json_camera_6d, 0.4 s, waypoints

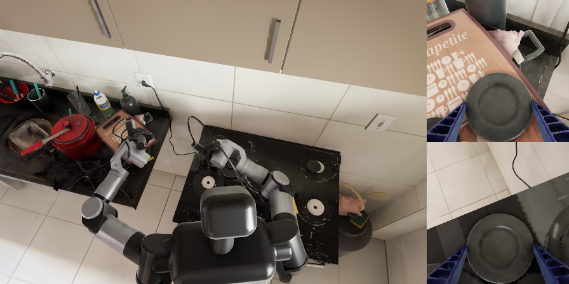R -57 110 1402, -42 18 89, 58 -70 41, 82. L -384 -36 1338, -19 -34 92, 96 -26 11, 83. Camera 1251, -2 -52 -85
{"right": {"position": [-0.057, 0.110, 1.402], "rotation": [-0.696, -0.693, -0.188, 0.583, -0.699, 0.413], "gripper": 0.082}, "left": {"position": [-0.384, -0.036, 1.338], "rotation": [-0.199, -0.903, -0.380, 0.961, -0.257, 0.107], "gripper": 0.083}}

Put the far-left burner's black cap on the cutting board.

{"right": {"position": [-0.059, 0.110, 1.403], "rotation": [-0.698, -0.691, -0.191, 0.580, -0.701, 0.415], "gripper": 0.099}, "left": {"position": [-0.384, -0.035, 1.340], "rotation": [-0.191, -0.902, -0.387, 0.961, -0.253, 0.114], "gripper": 0.099}}
